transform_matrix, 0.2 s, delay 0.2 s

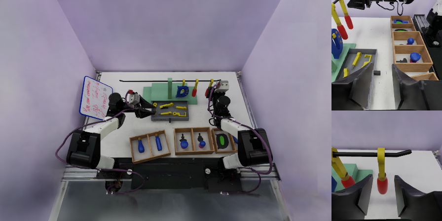R 439 -273 207, 100 -2 1, -2 -100 0, 38. L 277 80 226, 2 -100 0, -100 -2 0, 34. Camera -165 7 950, 52 1 -86, 0 -100 -1
right matrix: -0.009 -0.016 1.000 0.439 -0.005 -1.000 -0.016 -0.273 1.000 -0.005 0.009 0.207; gripper: 0.038
left matrix: -0.004 -1.000 0.017 0.277 -0.001 -0.017 -1.000 0.080 1.000 -0.004 -0.001 0.226; gripper: 0.034

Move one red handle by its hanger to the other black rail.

right matrix: 0.011 -0.011 1.000 0.437 -0.002 -1.000 -0.011 -0.269 1.000 -0.002 -0.011 0.200
left matrix: -0.008 -1.000 0.017 0.277 -0.001 -0.017 -1.000 0.080 1.000 -0.008 -0.001 0.227
